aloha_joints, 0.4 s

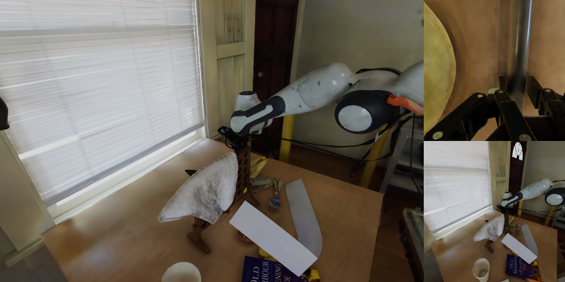R joints -17 67 -14 -58 15 132 90, 733 -348 22, 13 -7 -99, 85 -51 14, 30. Camera 424 521 597, 41 -79 -46, -90 -44 -6
[-0.300, 1.168, -0.247, -1.014, 0.270, 2.307, 1.570, 0.34]

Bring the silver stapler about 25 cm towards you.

[-0.295, 1.083, -0.254, -1.054, 0.267, 2.250, 1.568, 0.52]
